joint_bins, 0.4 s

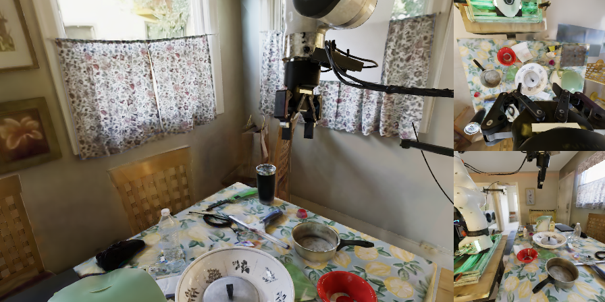R joints 0 -17 -5 -119 11 95 1, 439 9 500, -9 24 -97, 13 96 23, 81. Camera 160 553 707, 63 -69 -36, -75 -66 -6

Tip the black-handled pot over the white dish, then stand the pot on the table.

125 134 128 109 115 158 121 233
